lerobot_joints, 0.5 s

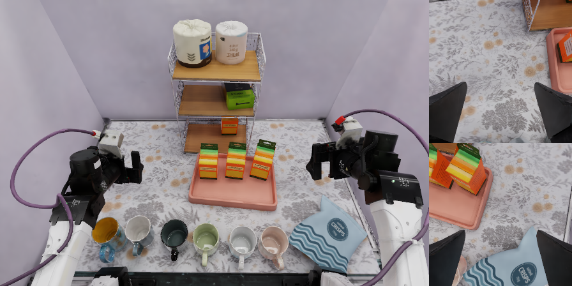R joints -10 64 77 -51 -18 -12, 293 -313 294, 79 17 -59, 20 -98 -1, 90. L joints 1 55 55 -25 8 4, 316 292 258, 91 -11 -41, -13 -99 -1, 90. Camera -97 12 862, 64 0 -77, 0 -100 0
{"right_j1.pos": -10.4, "right_j2.pos": 63.5, "right_j3.pos": 76.9, "right_j4.pos": -51.4, "right_j5.pos": -17.9, "right_j6.pos": -12.3, "right_grip.pos": 100, "left_j1.pos": 1.0, "left_j2.pos": 54.5, "left_j3.pos": 54.8, "left_j4.pos": -24.9, "left_j5.pos": 8.2, "left_j6.pos": 4.3, "left_grip.pos": 100}

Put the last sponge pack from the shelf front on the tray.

{"right_j1.pos": -10.4, "right_j2.pos": 63.5, "right_j3.pos": 76.9, "right_j4.pos": -51.4, "right_j5.pos": -17.9, "right_j6.pos": -12.3, "right_grip.pos": 100, "left_j1.pos": 14.5, "left_j2.pos": 61.6, "left_j3.pos": 70.6, "left_j4.pos": -44.5, "left_j5.pos": 22.5, "left_j6.pos": 14.9, "left_grip.pos": 100}
